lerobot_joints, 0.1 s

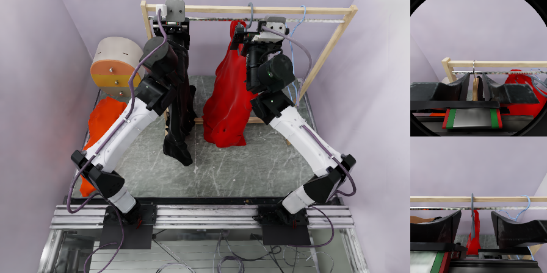R joints 38 90 98 23 35 -20, 413 -109 563, 90 -1 43, -1 -100 1, 81. L joints -39 92 109 8 -40 19, 418 121 566, 95 5 31, 7 -100 -3, 37. Camera -176 48 949, 50 -4 -86, 0 -100 4
{"right_j1.pos": 38.5, "right_j2.pos": 90.1, "right_j3.pos": 98.5, "right_j4.pos": 22.6, "right_j5.pos": 34.7, "right_j6.pos": -19.6, "right_grip.pos": 93, "left_j1.pos": -38.8, "left_j2.pos": 92.4, "left_j3.pos": 108.9, "left_j4.pos": 7.7, "left_j5.pos": -39.6, "left_j6.pos": 18.5, "left_grip.pos": 42}

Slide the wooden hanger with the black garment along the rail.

{"right_j1.pos": 42.2, "right_j2.pos": 82.5, "right_j3.pos": 91.4, "right_j4.pos": 24.6, "right_j5.pos": 35.1, "right_j6.pos": -21.7, "right_grip.pos": 100, "left_j1.pos": -37.4, "left_j2.pos": 93.5, "left_j3.pos": 111.2, "left_j4.pos": 6.3, "left_j5.pos": -37.2, "left_j6.pos": 16.1, "left_grip.pos": 41}
